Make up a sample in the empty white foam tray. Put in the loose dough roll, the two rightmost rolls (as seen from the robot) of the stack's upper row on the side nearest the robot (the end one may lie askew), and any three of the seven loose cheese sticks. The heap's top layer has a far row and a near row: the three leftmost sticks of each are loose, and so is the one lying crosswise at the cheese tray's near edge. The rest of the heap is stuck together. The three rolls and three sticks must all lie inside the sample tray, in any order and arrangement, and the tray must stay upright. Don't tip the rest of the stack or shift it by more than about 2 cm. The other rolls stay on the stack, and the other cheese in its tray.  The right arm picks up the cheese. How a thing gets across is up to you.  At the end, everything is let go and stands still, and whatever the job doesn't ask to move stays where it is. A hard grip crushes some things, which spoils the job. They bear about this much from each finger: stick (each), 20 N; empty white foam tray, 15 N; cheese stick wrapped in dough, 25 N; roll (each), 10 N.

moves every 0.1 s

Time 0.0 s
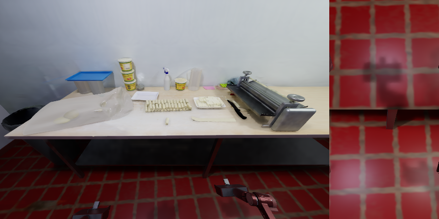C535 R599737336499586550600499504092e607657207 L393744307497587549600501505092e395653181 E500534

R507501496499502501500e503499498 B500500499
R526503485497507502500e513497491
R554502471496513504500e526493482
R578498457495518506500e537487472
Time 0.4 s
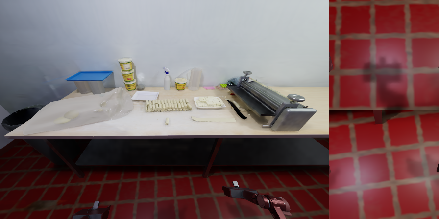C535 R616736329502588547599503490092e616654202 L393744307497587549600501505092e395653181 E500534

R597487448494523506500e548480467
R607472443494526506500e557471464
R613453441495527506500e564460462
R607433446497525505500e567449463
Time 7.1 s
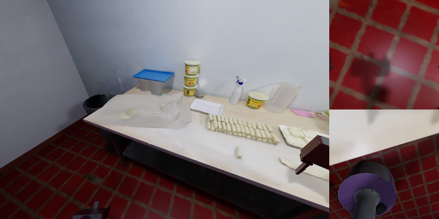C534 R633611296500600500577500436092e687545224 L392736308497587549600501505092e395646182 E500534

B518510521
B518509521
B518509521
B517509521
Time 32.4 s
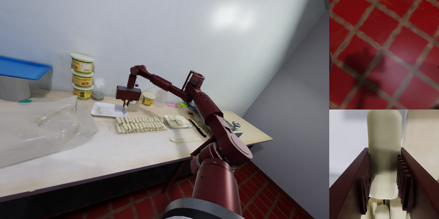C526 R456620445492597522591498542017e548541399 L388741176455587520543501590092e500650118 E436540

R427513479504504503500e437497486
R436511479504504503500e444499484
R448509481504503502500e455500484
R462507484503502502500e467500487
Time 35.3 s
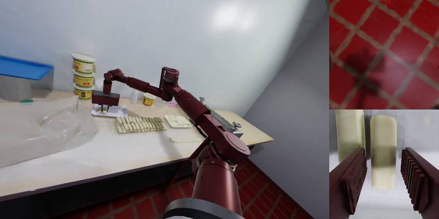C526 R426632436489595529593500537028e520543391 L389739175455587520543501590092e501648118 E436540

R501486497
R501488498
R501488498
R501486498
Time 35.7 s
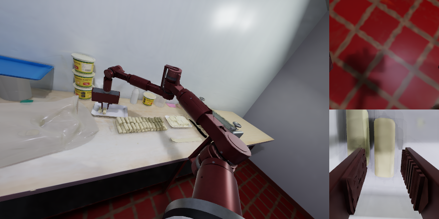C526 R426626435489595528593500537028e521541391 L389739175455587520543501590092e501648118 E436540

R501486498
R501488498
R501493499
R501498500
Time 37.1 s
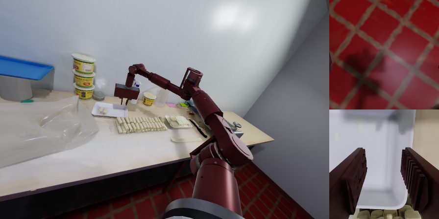C526 R460616451490596525593500536028e552539399 L388741176455587521543501590092e500650118 E436540

R593487523495500502500e584506505
R595492514495500502500e586512498
R595498505495500503500e587519491
R591503496494499504500e585526483
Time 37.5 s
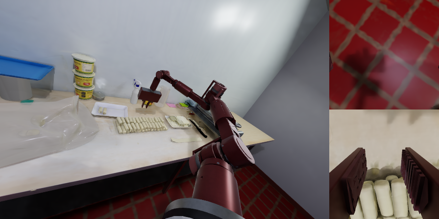C526 R495614457488598518593505537028e584543400 L388741176455587521544501590092e500650118 E436540

R585509487494499505500e580531476
R574512479494498506500e571534471
R564515474494497507500e563537467
R553516472496497506500e552536467
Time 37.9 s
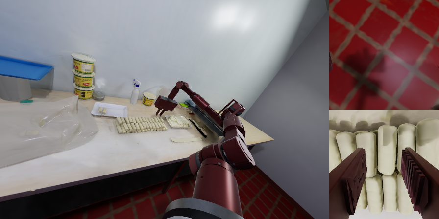C526 R530619448479597508590516541028e616558388 L388741176455587521544501590092e500650118 E436540

R542516473496498506500e541535468
R530513475497498506500e530530472
R520510480498498504500e521523479
R511506489e511513488
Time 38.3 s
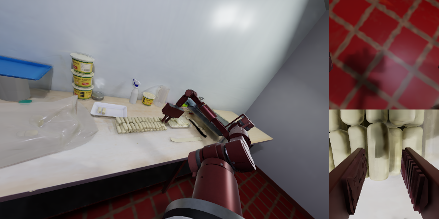C526 R542624439472596503587524543028e628570378 L388741176455587521544501590092e500650118 E436540

R504502496e504505495
hold
hold
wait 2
R497506500
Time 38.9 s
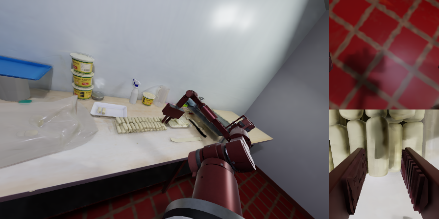C526 R542625438472596503587524543028e629571377 L388741176455587521544501590092e500650118 E436540

R495511500500501501500
R495513500
R496508500
R497507500
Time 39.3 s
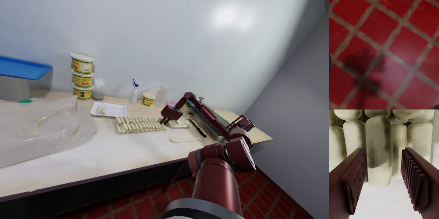C526 R540629438471596504587525542028e629571377 L388741176455587521544501590092e500650118 E436540

R497510500
R499511501
R500510501
R500506501500501499495
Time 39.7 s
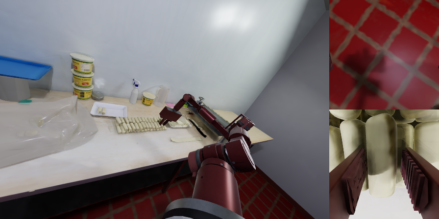C526 R539632438470595503587526543027e629570377 L388741176455587521544501590092e500650118 E436540

R500502501500501499495
R500501500500500500495
R500501500500500500495
R500501500500500500495
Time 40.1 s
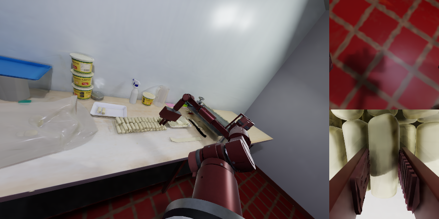C526 R538632438470595503587526543021e629570377 L388741176455587521544501590092e500650118 E436540

R500501501500500500495
R501501501500500500495
R501501500500500499495
hold
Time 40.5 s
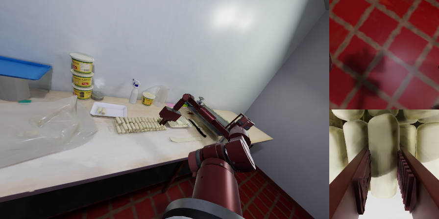C526 R538632438470595503587526543019e629570377 L388741176455587521544501590092e500650118 E436540

hold
R501495501500500500508
R502489500
R501491501
R500490500501500499500
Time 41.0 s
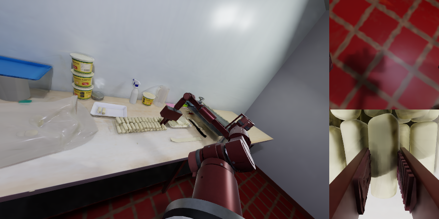C526 R540630439472596503587524542019e629570377 L388741176455587521544501590092e500650118 E436540

R501487500501500497500
R500486500502500496500
R500485500502500496500
R500490500
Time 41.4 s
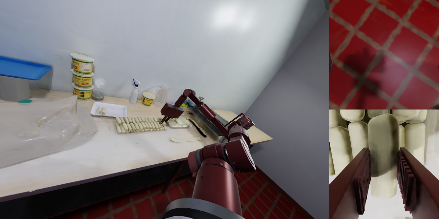C526 R541624438477597505589519542019e627569379 L388741176455587521544501590092e500650118 E436540

R500491500501500498500
R500488500502500497500
R500485500502500496500
R500486500502500496500
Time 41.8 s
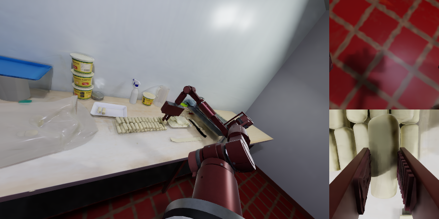C526 R541619438481598508589514543019e626567380 L388741176455587521544501590092e500650118 E436540

R500490500
R499496500
hold
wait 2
R498499502e497497503
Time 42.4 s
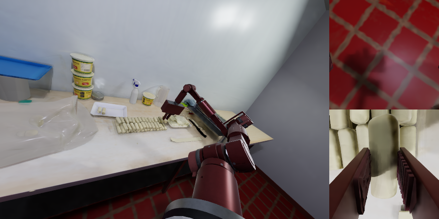C526 R541617438483598509590512543019e625567381 L388741176455587521544501590092e500650118 E436540

R491496508500501499500e491490509
R480493515501502498500e481482517
R468491519502501497500e472475522
R457490522503501497500e461469526
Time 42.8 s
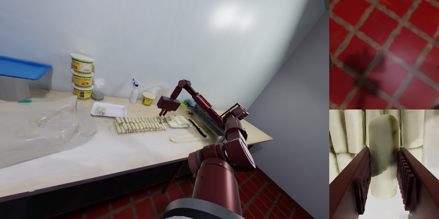C526 R533615444485598511591509541019e618560387 L388741176455587521544501590092e500650118 E436540

R447490523503502497500e451467528
R437493521503502496500e440467528
R428495518503502496500e432467525
R420499512503501497500e425472520
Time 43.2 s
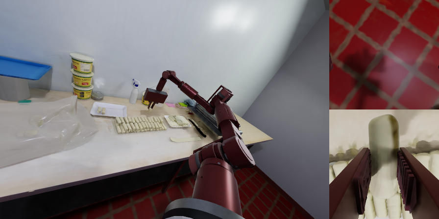C526 R502611453490598516593503538019e589545398 L388741176455587521543501590092e500650118 E436540

R413505504504501498500e420478514
R411509497504500498500e418484508
R412513489503500499500e418490501
R414517482e422495495
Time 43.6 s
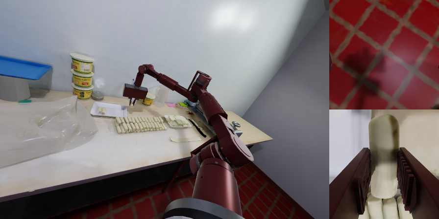C526 R465615450492597521593500536019e556539400 L388741176455587520543501590092e500650118 E436540

R423519478502499500500e430500491
R434519476e441503488
R445517476501500501500e451505488
R460513481e465505490
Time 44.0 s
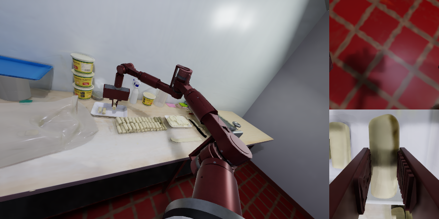C526 R438620439491597523593500537019e532537395 L389739175455587520543501590092e501648118 E436540

R477508488e479503493
R491503495e492501497
hold
hold
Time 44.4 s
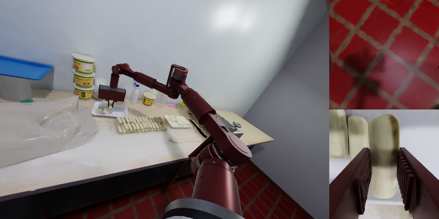C526 R435622437491597522593500537019e528538393 L389739175455587520543501590092e501648118 E436540

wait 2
R499505502
R499511503
R500513503
R499513503
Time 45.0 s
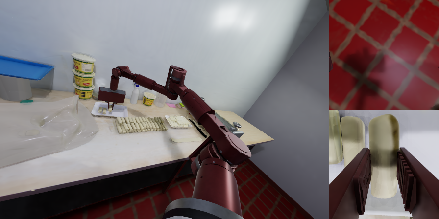C526 R434626438491597522593500536019e527540393 L389739175455587520543501590092e501648118 E436540

R499513504
R499514504
R499508502
R500507500
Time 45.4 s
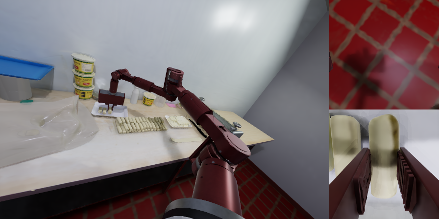C526 R434631439491597522593500536019e525543393 L389739175455587520543501590092e501648118 E436540

R500510500
R500507500501500500514
R501502500501499500509
hold
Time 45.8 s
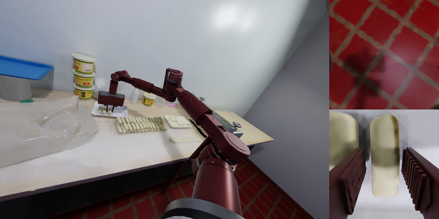C526 R434633439491597523593500536030e525544393 L389739175455587520543501590092e501648118 E436540

hold
hold
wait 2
R500493499
R500487498
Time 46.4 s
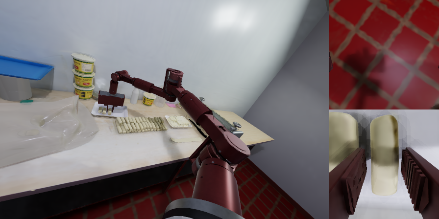C526 R434632439491597523593500537029e526543393 L389739175455587520543501590092e501648118 E436540

R501485498
R501486498
R501490499
R501489498500501500533
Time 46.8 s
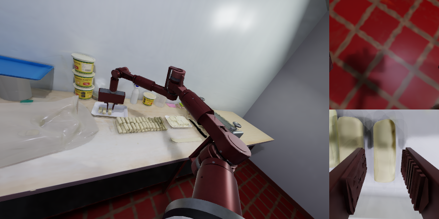C526 R434627438491597523593500537039e527541393 L389739175455587520543501590092e501648118 E436540

R501487498500501500533
R501486498500500500512
R501488498
R500494499
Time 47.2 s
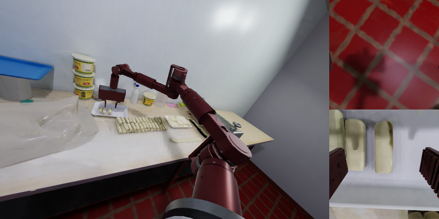C526 R435622438491597523593500537062e527538393 L389739175455587520543501590092e501648118 E436540

hold
hold
hold
R506495505e505498501
R520482520502500500500e517493504
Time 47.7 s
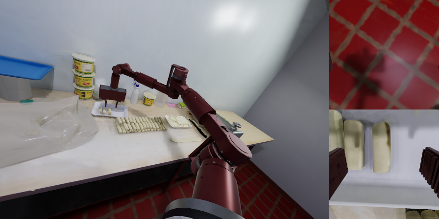C526 R436620439491597524593500537062e530537394 L389739175455587520543501590092e501648118 E436540

R540465538505500499500e532487508
R561450551507500498500e548484509
R583441559507501497500e563484509
R603438559507502497500e576488507
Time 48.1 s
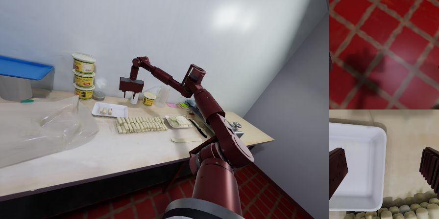C526 R466601463495594533593492536062e552534398 L388741176455587521543501590092e500650118 E436540

R618442553506502498500e586495502
R632451544504503498500e592506497
R639467531502504498500e592520491
R635484516500503499500e587533485
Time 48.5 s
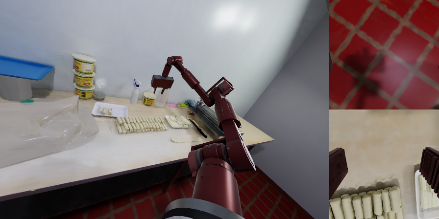C526 R521583480500592538593486533061e588539397 L388741176455587521544501590092e500650118 E436540

R630504502497503500500e580547480
R616522489495502501500e567558477
R598536480493501503500e553564475
R580546473492499503500e540566474
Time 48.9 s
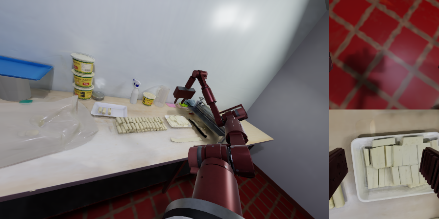C526 R564591478500595532594489533061e614559389 L388741176455587521544501590092e500650118 E436540

R558550470492498504500e525566476
R538549471492498505500e513561479
R524542474493498505500e505550483
R514533480495498504500e501537487
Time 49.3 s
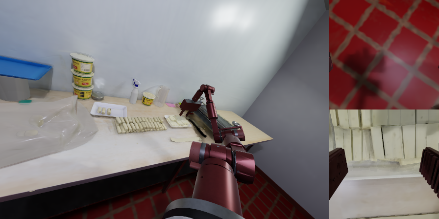C526 R584612465494598520593498538061e621584380 L388741176455587521544501590092e500650118 E436540

R506519488497498502500e499522492
R501507496e499508497
hold
hold
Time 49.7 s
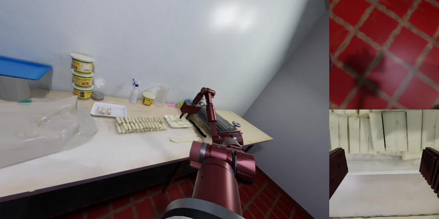C526 R585616463492598518592500539061e621588379 L388741176455587521544501590092e500650118 E436540

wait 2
R500502500e501499499
R500507499498501499500e505491499
R500512498495501498500e509480500
R500516497493501497500e510472501
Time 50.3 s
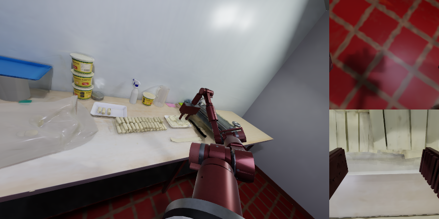C526 R584619463494599514592500538061e623584379 L388741176455587521544501590092e500650118 E436540

R500520495492502496500e508468502
R500521494492503497500e505468503
R500520494492503497500e501471505
R500516495493503497500e498478505
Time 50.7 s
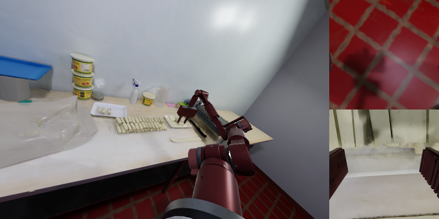C526 R584626461498600504594500535062e626572380 L388741176455587521544501590092e500650118 E436540

R499510497496502498500e498487504
R499504499e500495501
hold
hold
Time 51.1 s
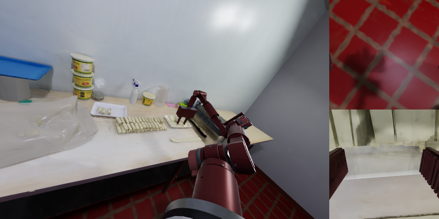C526 R584629460500600500594500533062e625569381 L388741176455587521544501590092e500650118 E436540

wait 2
R501506500
R502512501
R502513501
R499508506
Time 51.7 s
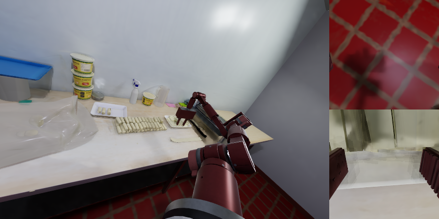C526 R584633461500600500594500533062e625569381 L388741176455587521544501590092e500650118 E436540

R496502511
R495499510
R493499502
R491500497
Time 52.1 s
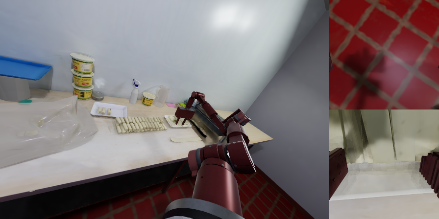C526 R583633463500600500595500532062e623566383 L388741176455587521544501590092e500650118 E436540

R491500495
R493500496
R498496495
R503491493
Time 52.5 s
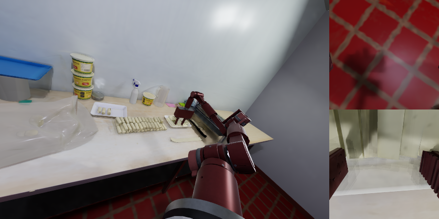C526 R580633461500600500595500533061e623567382 L388741176455587521544501590092e500650118 E436540

R502494495
R503494502504501502500
R505492507507502502500
R507491509507503502500
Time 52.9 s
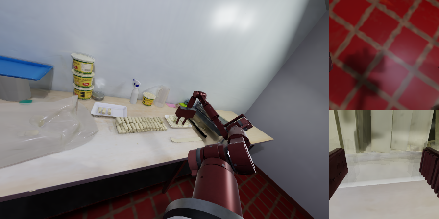C526 R583629461498600506595500531061e626571379 L388741176455587521544501590092e500650118 E436540

R505493507505502502500
R502497502
hold
hold
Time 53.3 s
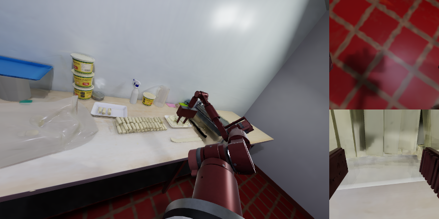C526 R583628463497600509595500530061e627572378 L388741176455587521544501590092e500650118 E436540

hold
R501506501498500499500
R502512502495501499500
R501508502496501499500
R499505505
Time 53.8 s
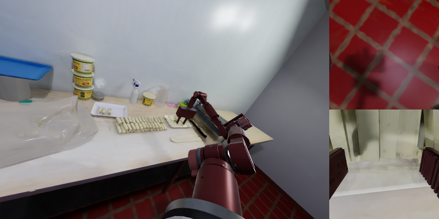C526 R584631464498600505596500529061e625570380 L388741176455587521544501590092e500650118 E436540

R497508508
R497506506
R496503508
R493501511
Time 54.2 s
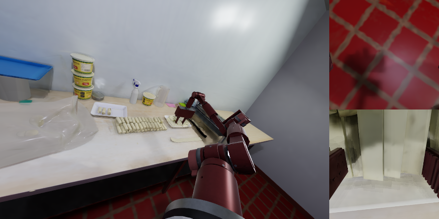C526 R582633467498600505596500529061e623567383 L388741176455587521544501590092e500650118 E436540

R493500510
R498502507500499500495
R501505504500499500495
R503504503500500500493
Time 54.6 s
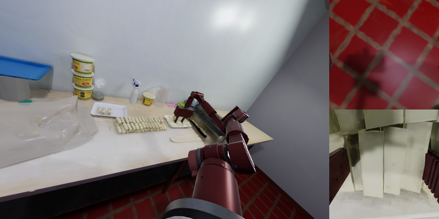C526 R581634470498600505596500529056e621564384 L388741176455587521544501590092e500650118 E436540

R504502502500500500493
R502502501500500500493
R501503500
R500502500500500500493
